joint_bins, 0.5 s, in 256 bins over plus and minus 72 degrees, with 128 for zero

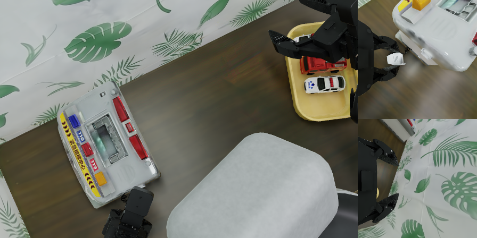R joints 18 -7 -27 -153 18 69 59, 380 -329 242, 79 23 -58, 28 -96 0, 92. L joints 33 27 -33 -143 -55 78 -50, 176 167 24, 24 -16 -96, -77 -63 -9, 44. Camera 155 49 1144, 15 -9 -98, -50 -87 0

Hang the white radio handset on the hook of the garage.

128 128 128 128 128 128 128 255 164 110 160 124 160 70 161 0
